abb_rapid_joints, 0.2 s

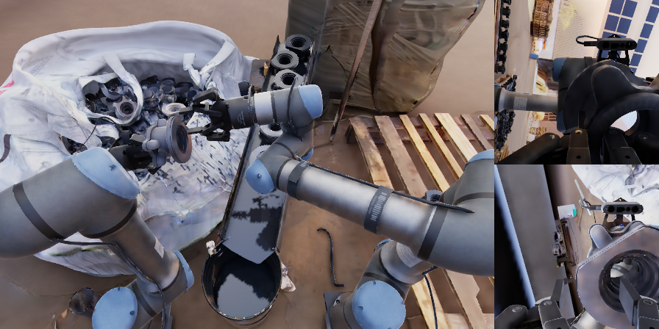R joints -40 -89 -106 2 128 90, 361 135 730, 3 98 -19, -17 -18 -97, 53. L joints -50 -98 -131 -330 -42 -88, 350 202 636, -1 -98 21, 19 21 96, 11. Camera -123 -14 1148, 63 0 -78, -2 -100 -2
T_ROB_R: MoveAbsJ [-40.2,-88.8,-106.4,1.7,127.5,90.3], vmax, fine, tool0;
T_ROB_R: g_MoveTo 53.3;
T_ROB_L: MoveAbsJ [-50.5,-98.3,-130.7,-329.5,-41.7,-87.5], vmax, fine, tool0;
T_ROB_L: g_MoveTo 11.1;

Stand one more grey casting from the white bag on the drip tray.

T_ROB_R: MoveAbsJ [-38.3,-88.7,-107.6,4.4,124.6,90.6], vmax, fine, tool0;
T_ROB_R: g_MoveTo 53.5;
T_ROB_L: g_MoveTo 0.0;
